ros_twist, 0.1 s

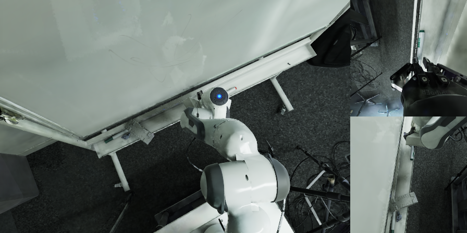R 564 -245 37, 16 0 -99, 99 0 16, 23. Camera 340 20 1307, 18 -9 -98, -47 -88 -1

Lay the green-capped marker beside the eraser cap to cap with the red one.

twist: {linear: {x: -0.030, y: -0.002, z: 0.105}, angular: {x: 0.01, y: 0.04, z: 0.01}}
gripper: {position: 0.045}
